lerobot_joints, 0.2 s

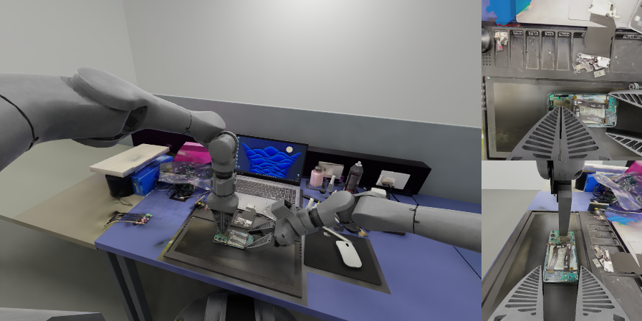R joints -29 -61 -83 -100 46 -12 34, 251 -26 26, 17 75 -64, 97 -22 0, 66. L joints -13 15 124 -61 -165 55 46, 279 75 38, 0 0 -100, -21 -98 0, 0. Base. Camera -238 27 594, 89 0 -46, 2 -100 5
{"right_j1.pos": -29.2, "right_j2.pos": -61.2, "right_j3.pos": -83.5, "right_j4.pos": -99.6, "right_j5.pos": 45.9, "right_j6.pos": -12.4, "right_j7.pos": 33.9, "right_grip.pos": 55, "left_j1.pos": -12.9, "left_j2.pos": 14.8, "left_j3.pos": 124.0, "left_j4.pos": -61.3, "left_j5.pos": -164.8, "left_j6.pos": 54.5, "left_j7.pos": 45.8, "left_grip.pos": 0, "forward.pos": 0.0, "left.pos": 0.0, "turn_left.pos": 0.0}

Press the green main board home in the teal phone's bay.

{"right_j1.pos": -29.2, "right_j2.pos": -61.2, "right_j3.pos": -83.5, "right_j4.pos": -99.6, "right_j5.pos": 45.9, "right_j6.pos": -12.4, "right_j7.pos": 33.9, "right_grip.pos": 51, "left_j1.pos": -12.7, "left_j2.pos": 14.7, "left_j3.pos": 124.0, "left_j4.pos": -61.2, "left_j5.pos": -164.8, "left_j6.pos": 54.5, "left_j7.pos": 45.8, "left_grip.pos": 0, "forward.pos": 0.0, "left.pos": 0.0, "turn_left.pos": 0.0}
